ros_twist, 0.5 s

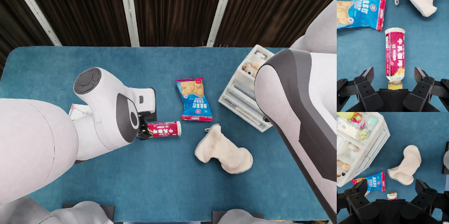R 335 -242 319, 1 1 -100, -100 -1 -1, 85. L 328 66 114, 4 -34 -94, -99 -11 0, 73. Camera 93 8 854, 35 -1 -94, 5 -100 3

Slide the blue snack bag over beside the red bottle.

right_twist: {linear: {x: 0.000, y: 0.000, z: 0.000}, angular: {x: 0.00, y: 0.00, z: 0.00}}
right_gripper: {position: 0.085}
left_twist: {linear: {x: 0.000, y: -0.035, z: -0.096}, angular: {x: 0.00, y: 0.00, z: 0.00}}
left_gripper: {position: 0.073}
